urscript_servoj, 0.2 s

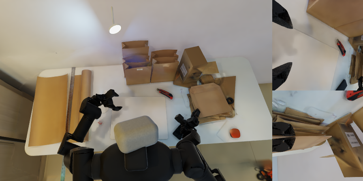R joints 37 -31 2 -123 20 47 -24, 339 -488 102, 75 -55 -35, 7 -47 88, 2. L joints -16 34 -25 -108 -8 42 -64, 444 102 114, 17 -64 -74, -97 -26 0, 92. Camera 19 -11 1317, 39 -1 -92, -6 -100 -2
servoj([0.6403, -0.5439, 0.0367, -2.1462, 0.3517, 0.8280, -0.4165]) # right
rq_move(250) # right
servoj([-0.2714, 0.5920, -0.4331, -1.8870, -0.1372, 0.7403, -1.1221]) # left
rq_move(0) # left

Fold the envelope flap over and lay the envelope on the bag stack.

servoj([0.6904, -0.5473, -0.0794, -2.1929, 0.2312, 0.7707, -0.3067]) # right
rq_move(255) # right
